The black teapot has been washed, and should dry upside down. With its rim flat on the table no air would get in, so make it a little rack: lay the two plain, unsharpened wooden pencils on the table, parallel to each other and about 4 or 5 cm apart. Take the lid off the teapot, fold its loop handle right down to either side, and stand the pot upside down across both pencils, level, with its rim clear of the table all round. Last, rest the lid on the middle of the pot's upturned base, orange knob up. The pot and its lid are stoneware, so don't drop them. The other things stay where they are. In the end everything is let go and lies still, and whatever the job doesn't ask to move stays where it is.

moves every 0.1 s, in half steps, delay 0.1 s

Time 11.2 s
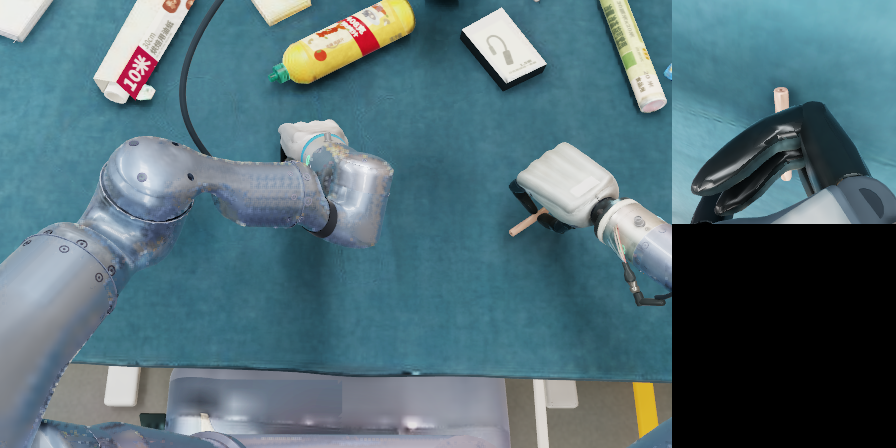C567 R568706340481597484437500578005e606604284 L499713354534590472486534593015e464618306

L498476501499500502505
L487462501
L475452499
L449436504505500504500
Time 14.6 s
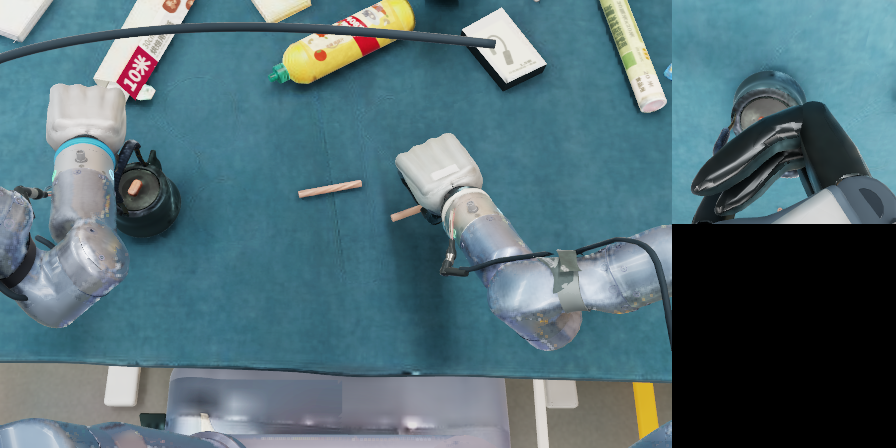C567 R527703342479596483459507591005e581614299 L433684350509600500495500600000e416597308

R396510501496516499499 L550504485
R404508500496516501499 L549510487
R428518498496514501499 L547516482
R442526498496510499499 L543520479
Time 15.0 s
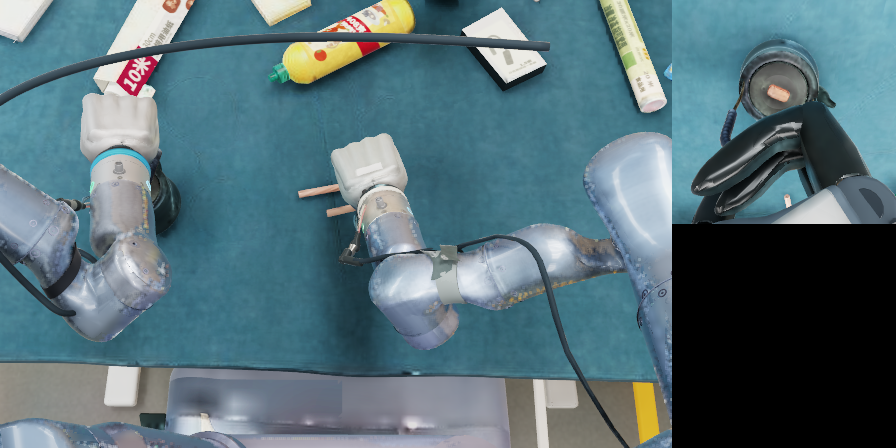C567 R507705343478596483469509595005e561622302 L443685347509600500495500600000e423602310

R469532499498506499499 L540528478
R480532496 L538532477
R494526498e476500497 L531540478
R499520498e479494502 L527544479
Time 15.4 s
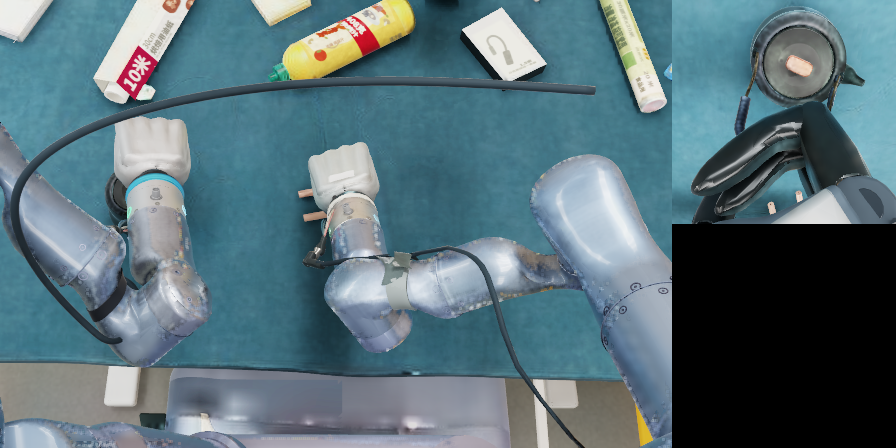C567 R501711343476596483473510596005e553626300 L450691343509600500495500600000e430611310

R501514498 L518542482
R502512501 L508536486
R499508498 L502530492
R498506499 L502526494
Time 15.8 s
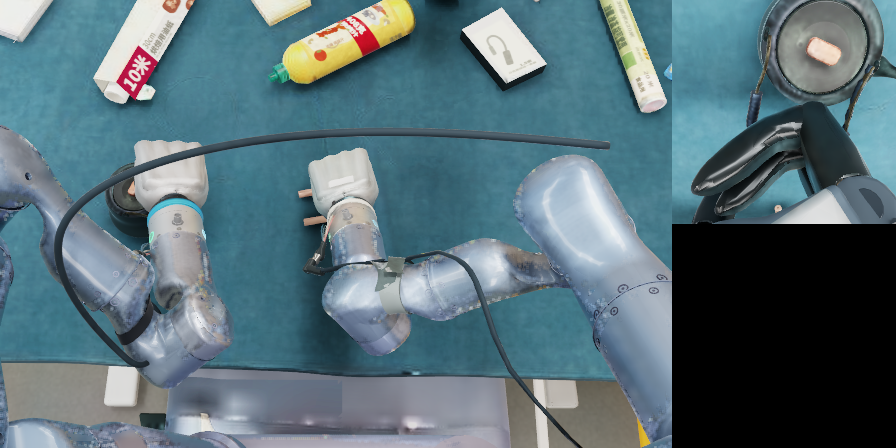C567 R501713343477596483473510596005e550625300 L453699340509600501495500600000e434618308

R500500500501500498529e488488507 L499518496
R499494498501500498529e487482509 L499514498
R500486500501498498518 L498508499
R502480501500500500505
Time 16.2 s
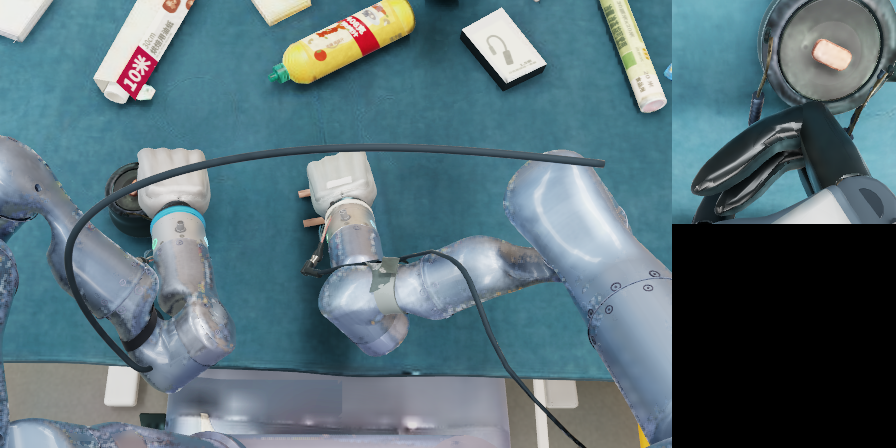C567 R501713342477596483473510596022e549623301 L453702340509600501495500600000e434619307

R506460502 L501478498
R506444502 L501454498
R528434504501504513516 L480434511502506501514
R549432502499508527516e586450520 L462430518502512501510
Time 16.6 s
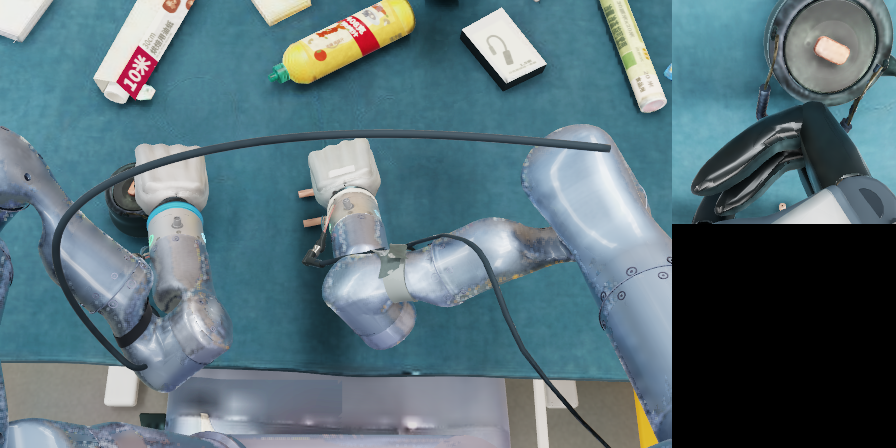C567 R502704342475595483473510596025e554618303 L453697339510600500496501600000e432616308

R582442505500514535528e626458505 L434456527502522501527
R596454505501514542522 L421486529502530501523
R604466499498514545531 L426502520499526504525
R604466499498514545523 L446502516499522502515
